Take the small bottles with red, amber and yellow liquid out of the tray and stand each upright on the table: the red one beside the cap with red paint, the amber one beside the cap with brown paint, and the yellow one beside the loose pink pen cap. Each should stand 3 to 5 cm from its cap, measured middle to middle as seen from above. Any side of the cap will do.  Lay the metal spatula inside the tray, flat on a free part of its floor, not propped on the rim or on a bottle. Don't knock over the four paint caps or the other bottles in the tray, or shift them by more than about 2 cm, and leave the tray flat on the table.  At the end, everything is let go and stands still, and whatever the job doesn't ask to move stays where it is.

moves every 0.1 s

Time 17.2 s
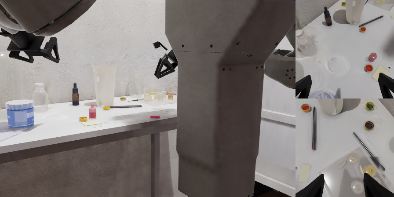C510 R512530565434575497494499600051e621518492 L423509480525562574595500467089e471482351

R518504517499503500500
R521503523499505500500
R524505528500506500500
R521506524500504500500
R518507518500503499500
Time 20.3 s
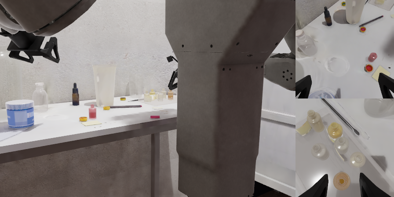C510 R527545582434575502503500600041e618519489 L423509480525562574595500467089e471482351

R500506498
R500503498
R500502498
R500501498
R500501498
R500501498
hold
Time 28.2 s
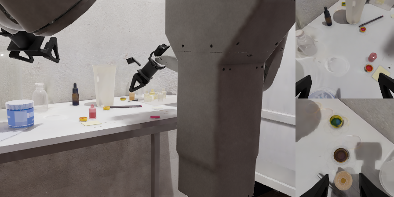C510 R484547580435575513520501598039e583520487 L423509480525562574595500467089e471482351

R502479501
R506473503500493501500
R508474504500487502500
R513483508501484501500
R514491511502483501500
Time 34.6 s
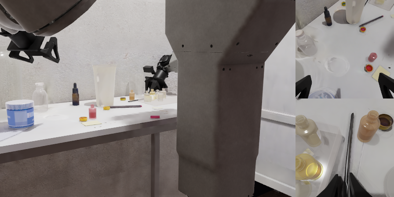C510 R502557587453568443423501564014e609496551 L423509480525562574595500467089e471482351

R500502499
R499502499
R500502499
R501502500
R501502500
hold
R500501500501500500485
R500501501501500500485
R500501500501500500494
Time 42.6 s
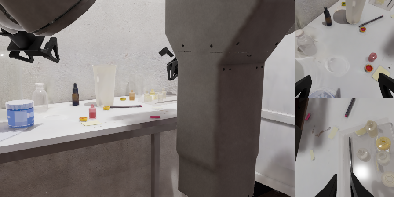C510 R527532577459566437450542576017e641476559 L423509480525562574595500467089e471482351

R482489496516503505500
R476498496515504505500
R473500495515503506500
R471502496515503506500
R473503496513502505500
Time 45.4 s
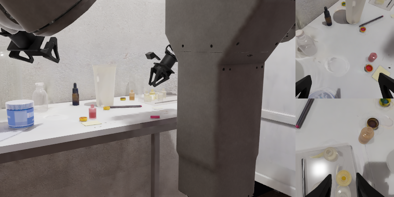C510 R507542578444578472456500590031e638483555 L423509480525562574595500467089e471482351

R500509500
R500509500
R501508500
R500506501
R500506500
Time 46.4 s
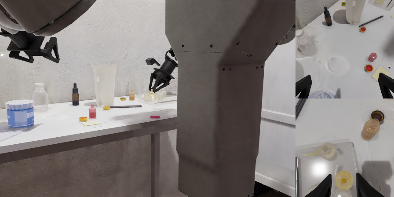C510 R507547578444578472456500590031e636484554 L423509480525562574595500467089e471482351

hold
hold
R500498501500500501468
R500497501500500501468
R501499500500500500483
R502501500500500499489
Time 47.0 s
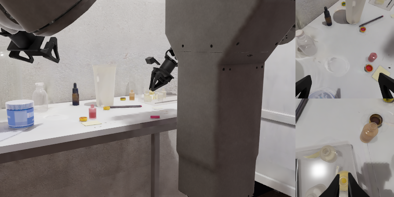C510 R506546578443577472455500589011e636484554 L423509480525562574595500467089e471482351

R501501500500500499490
R501500501500501500490
hold
hold
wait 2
R499490499
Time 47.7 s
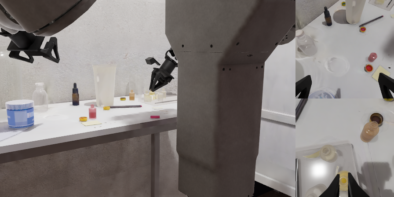C510 R507547578443578472456500590011e637484554 L423509480525562574595500467089e471482351

R498479498
R498460494
R500448494500499500490
R500458484501497501490
R500476475502497501490
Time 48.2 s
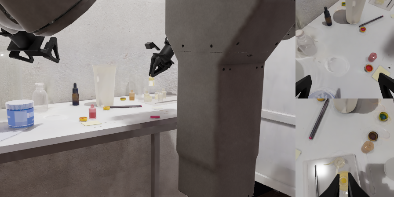C510 R506529574443578472455499589011e640480556 L423509480525562574595500467089e471482351

R501490465
R504499470498498499490
R502499470499497500490
R501499469500497500490
R500496463500496501490
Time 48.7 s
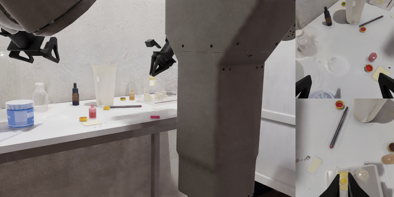C510 R506527557445578469451500587011e643481553 L423509480525562574595500467089e471482351

R501498472
R502501472500497500490e503507491
R501500469501497500490
R500499461500497500490
R499497469499497501490
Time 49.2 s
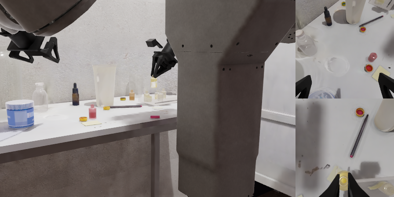C510 R508528542447578467447500585011e645483550 L423509480525562574595500467089e471482351

R500499471499497500490
R501500469500497500490
R500498463500496501490
R499497470499497501490
R499500470499497500490
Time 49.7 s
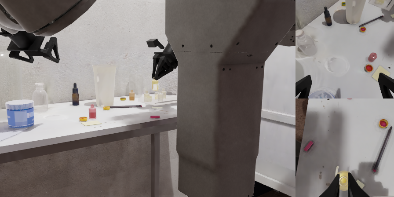C510 R508528527449578463443501582011e645486547 L423509480525562574595500467089e471482351

R499501469
R499501464501497501490
R500501470499497501490
R500505472499497500490
R499507476
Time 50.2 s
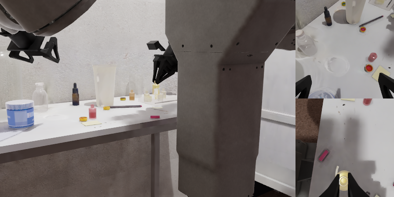C510 R509531513451579463440500580011e644489543 L423509480525562574595500467089e471482351

R499508475500499501490
R499503480
R500507486
R499509492501499500490
R498509492
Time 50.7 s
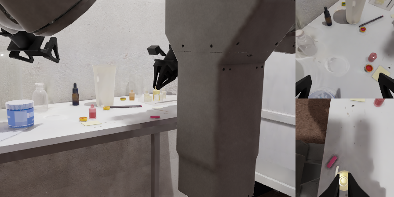C510 R509534506451579462439500579011e643492540 L423509480525562574595500467089e471482351

R498508492
R498506494
R499503497
R499503498
R499505499
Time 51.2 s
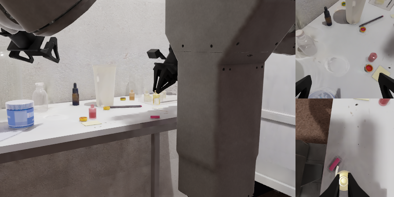C510 R509537504451579462439500579011e643493539 L423509480525562574595500467089e471482351

R499507499
R499508498
R498504498
R498501499
R498499500
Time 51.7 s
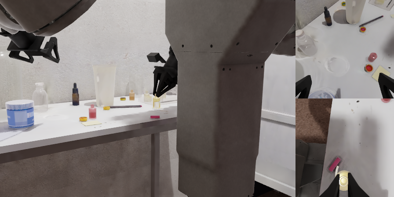C510 R509540503452579462439501579010e643494538 L423509480525562574595500467089e471482351

R499499500
R498498500
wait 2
R503503503
R507506507
R508507505
R506510504
R502510502
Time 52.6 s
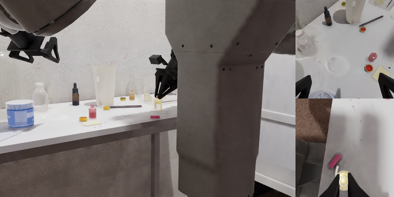C510 R510542504451578461438500578010e645493538 L423509480525562574595500467089e471482351

R502510501
R502509501
R501506500
R501507500
R500507499
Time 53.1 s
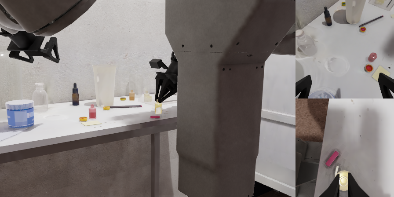C510 R511545505451578462438500579010e645493537 L423509480525562574595500467089e471482351

R500507499
R501504499
hold
hold
hold
R500500499499499500540
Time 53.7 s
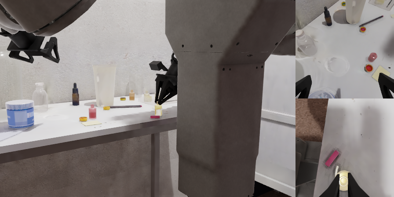C510 R511547505451578462438500579014e645493537 L423509480525562574595500467089e471482351

R500500500499499500540
R501501501500500500534
R501500500500500500513
R500490499
R500480500
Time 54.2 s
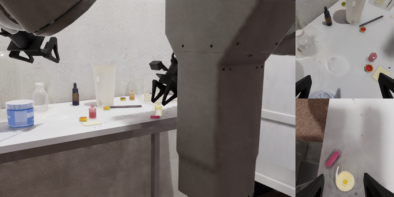C510 R511546504451578461438501578051e645493537 L423509480525562574595500467089e471482351

R503468502
R506460509
R512466515
R516476516
R516487512
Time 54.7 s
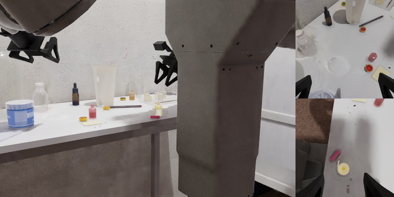C510 R514530508450578461438500579051e649487541 L423509480525562574595500467089e471482351

R514493509
R507496505
R503498500
hold
hold
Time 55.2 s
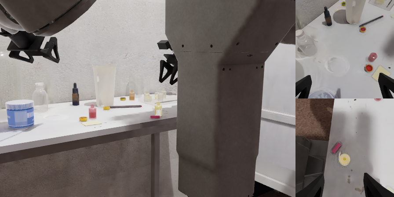C510 R518530510451578462438500579051e652484542 L423509480525562574595500467089e471482351

hold
hold
hold
hold
hold
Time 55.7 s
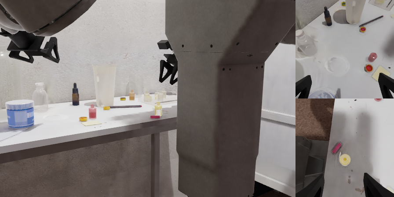C510 R518529510451578461438500579051e652484542 L423509480525562574595500467089e471482351

hold
hold
hold
hold
hold
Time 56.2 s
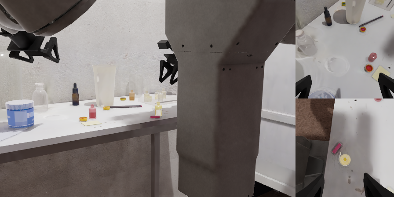C510 R518529510451578461438500578051e652484542 L423509480525562574595500467089e471482351

done
